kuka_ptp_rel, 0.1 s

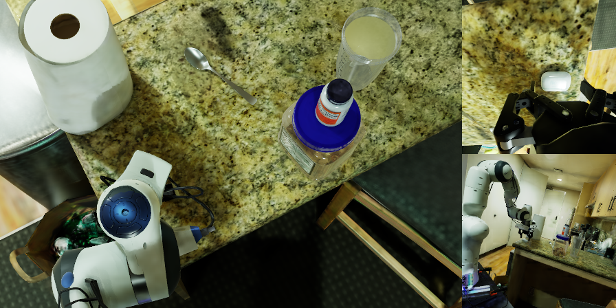R joints 2 1 15 -136 2 152 -8, 535 162 25, 24 9 -97, -37 93 0, 88. Camera 294 -11 1252, 27 0 -96, 2 -100 0

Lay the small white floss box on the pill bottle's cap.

PTP_REL {A1 0.00, A2 0.11, A3 0.00, A4 -0.02, A5 -0.06, A6 0.13, A7 0.04}
